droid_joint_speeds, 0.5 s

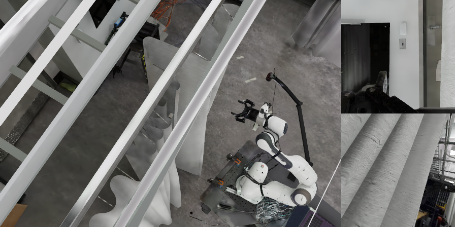R joints 12 -70 -45 -151 -2 153 -42, 396 -239 595, 93 15 -34, -15 99 0, 88. Camera 248 540 2854, 18 -20 -96, -75 -66 0

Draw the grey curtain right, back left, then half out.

done
